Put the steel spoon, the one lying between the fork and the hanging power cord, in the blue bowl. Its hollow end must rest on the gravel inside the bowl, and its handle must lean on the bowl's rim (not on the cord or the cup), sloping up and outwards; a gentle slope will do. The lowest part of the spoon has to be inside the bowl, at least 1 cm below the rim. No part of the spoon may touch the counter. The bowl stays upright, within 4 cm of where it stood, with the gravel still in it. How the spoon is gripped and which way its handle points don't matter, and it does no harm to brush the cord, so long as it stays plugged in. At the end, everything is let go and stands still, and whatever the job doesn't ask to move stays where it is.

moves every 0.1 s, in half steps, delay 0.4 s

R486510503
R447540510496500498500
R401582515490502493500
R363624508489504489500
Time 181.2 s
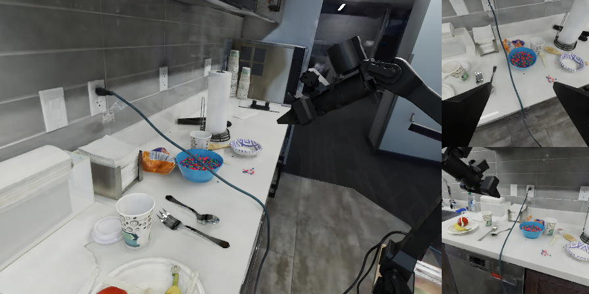C525 R551557413434558548560502580087

R346656488489504487500
R346676462491504487500
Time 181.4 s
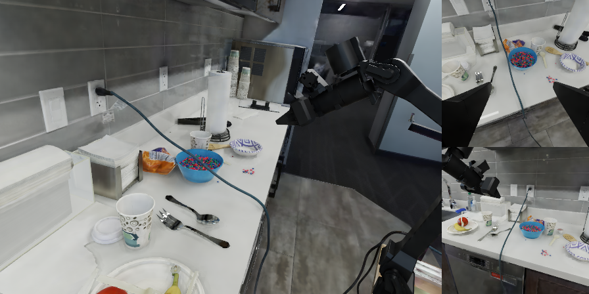C525 R549558414434559547559502581087

R366682442495504490500
R395672434497502490500
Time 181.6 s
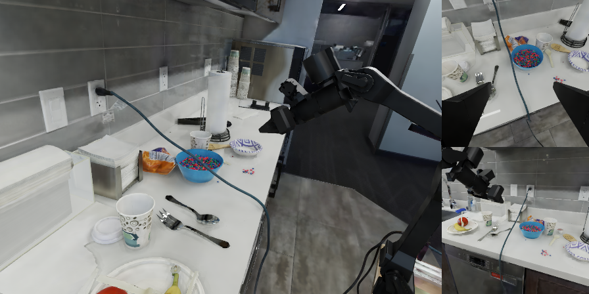C525 R541564415435561546560503580087

R428638440499502492500
R461586459
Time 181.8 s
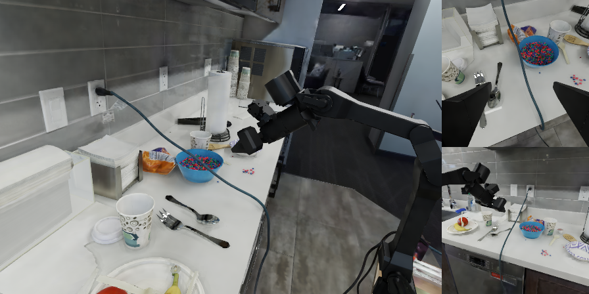C525 R526580414439566544561503579087

R485532483
R498504498
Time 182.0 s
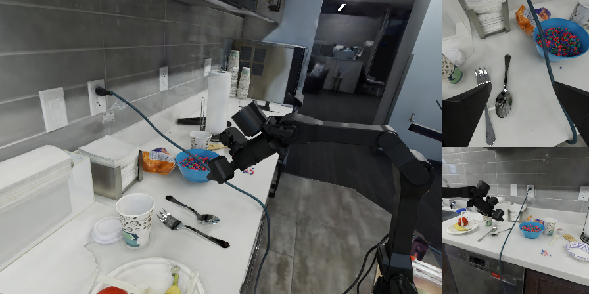C525 R509603406443570542562502579087

hold
hold
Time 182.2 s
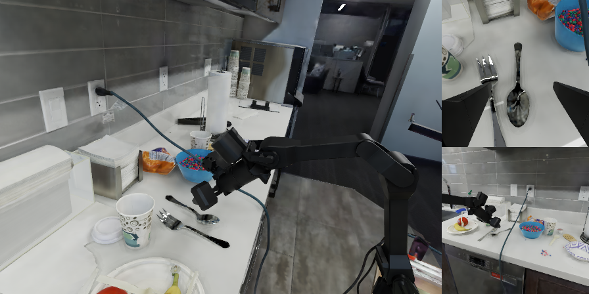C525 R503616400445572542562501578087

hold
hold
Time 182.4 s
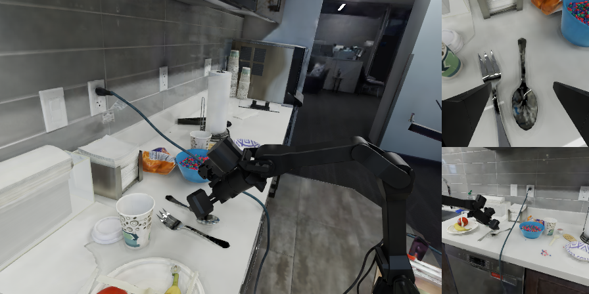C525 R502618398445572542562501578087

hold
hold
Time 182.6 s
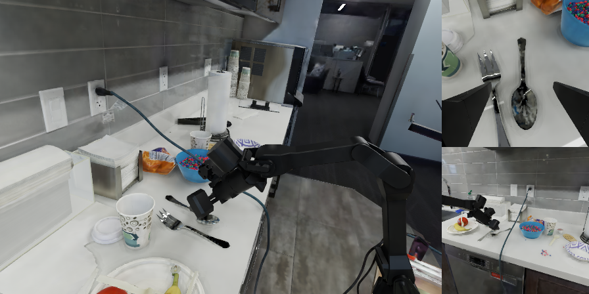C525 R502618399445572543562501578087

R491506507500500500460
R485512515500500500460
R483516519500500500460
R485518515500500500476
R485522513
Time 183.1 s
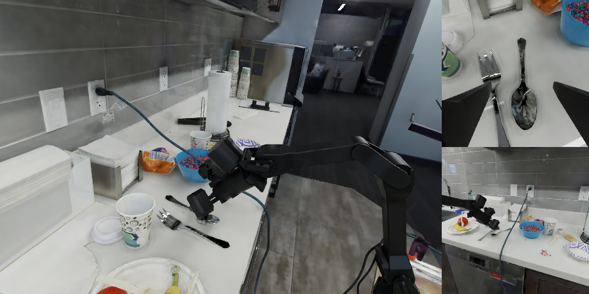C525 R502618399445572543563501578079

R487524515
R489518509
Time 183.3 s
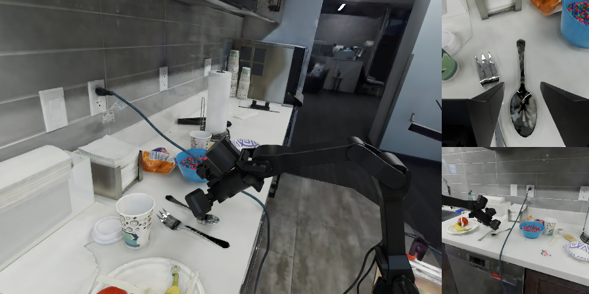C525 R501619400446572543563501578050

R491518507
R491524507
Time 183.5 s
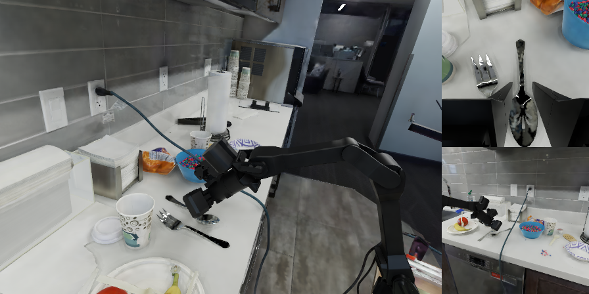C525 R500621402446572543563501578027

R496526506
R496524504
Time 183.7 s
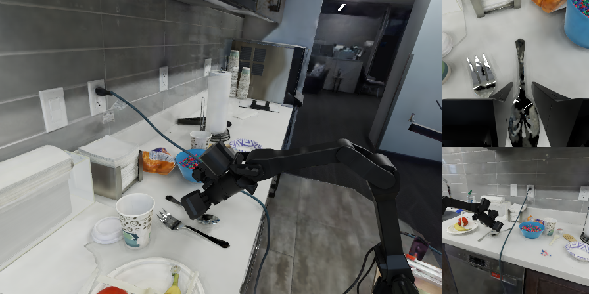C525 R498623403446572543563501578025

R496524504
R496526502
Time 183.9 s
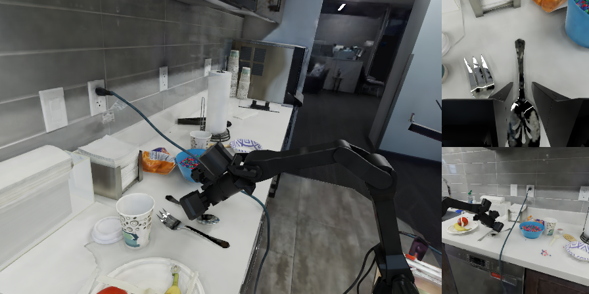C525 R497625404446572543563501578025

R498526502
R498514502500500498475
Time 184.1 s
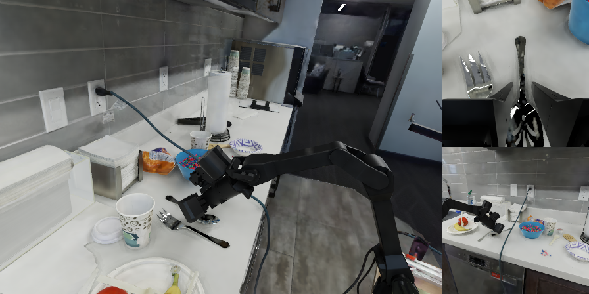C525 R497628405446572543563501578025

R498506500500500500475
R498502498500500500489
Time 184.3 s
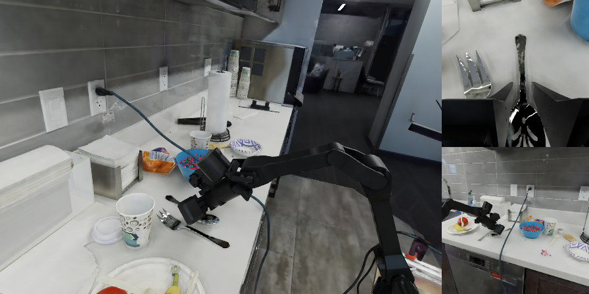C525 R496630405446572543563501578025

R500500500500500500493
R502502500500500500493
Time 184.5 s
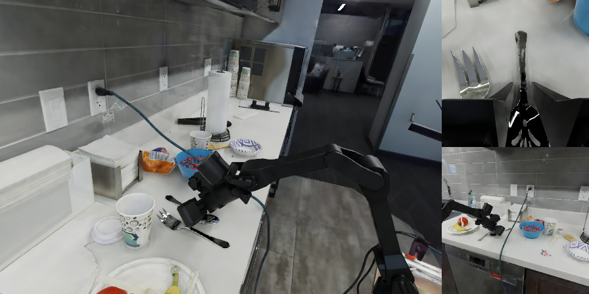C525 R496632405446572543563501578018

R500502500500500500493
R502492504502498502493
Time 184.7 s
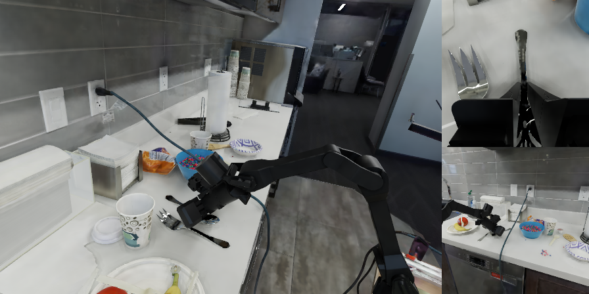C525 R496632405446572543563501578007

R503478510504498504493
R505474512506496506493
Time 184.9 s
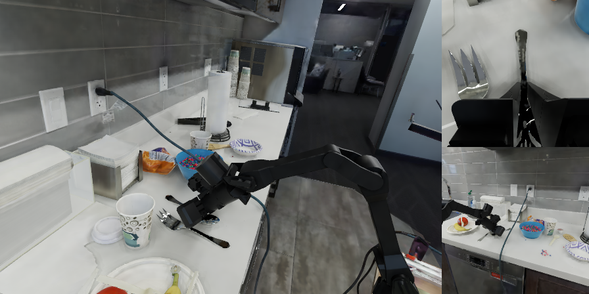C525 R496632405446572543563501578007

R505472512506496506493
R503472512506496506493
